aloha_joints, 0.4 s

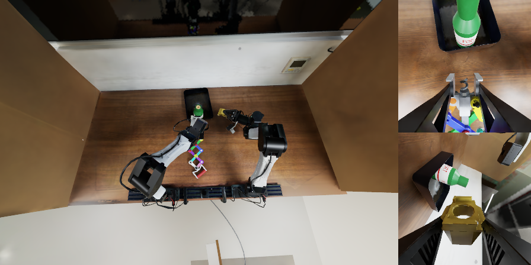R joints -6 127 53 76 -69 -107, 458 -145 137, 46 89 1, -33 16 93, 61. L joints -36 98 62 -23 -17 -27, 359 41 102, 55 -6 -83, -8 -100 2, 46. Camera 28 26 910, 37 0 -93, -4 -100 -1
[-0.637, 1.719, 1.082, -0.394, -0.291, -0.473, 0.48, -0.113, 2.215, 0.934, 1.323, -1.206, -1.873, 0.63]

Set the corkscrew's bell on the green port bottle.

[-0.622, 1.588, 1.020, -0.355, -0.338, -0.418, 0.00, -0.113, 2.215, 0.934, 1.324, -1.206, -1.873, 0.20]
